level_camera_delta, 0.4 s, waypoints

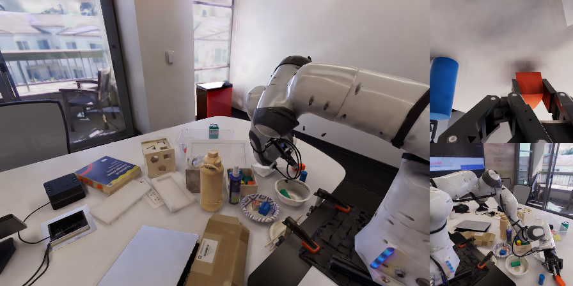R 437 625 916, 63 77 13, -20 0 98, 29. Camera 655, 1 47 88, 100 -2 0

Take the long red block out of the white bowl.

R503506500501499499471
